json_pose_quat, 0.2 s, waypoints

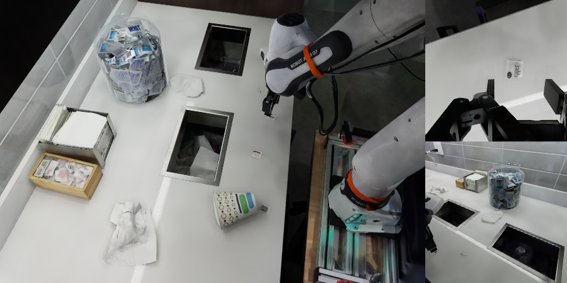R 297 -234 48, -2 1 -100, 26 97 0, 61. Camera 320 493 905, 13 -53 -84, -97 -24 0
{"arm": {"position": [0.297, -0.234, 0.048], "rotation": [0.011, -0.132, -0.991, -0.002], "gripper": 0.061}}

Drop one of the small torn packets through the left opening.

{"arm": {"position": [0.291, -0.229, 0.047], "rotation": [0.002, -0.137, -0.991, 0.000], "gripper": 0.060}}
